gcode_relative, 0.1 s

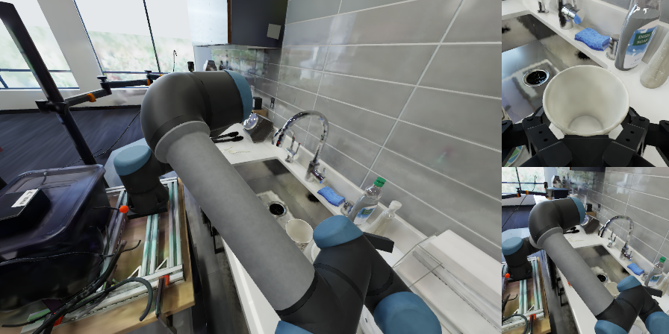R 593 -430 92, 48 66 -57, 81 -59 0, 77. Camera 201 -607 565, 31 77 -56, 94 -34 5

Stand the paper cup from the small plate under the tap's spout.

G91 G1 X-1.9 Y14.1 Z13.4 A-0.1 B0.2 C0.5 S77.0
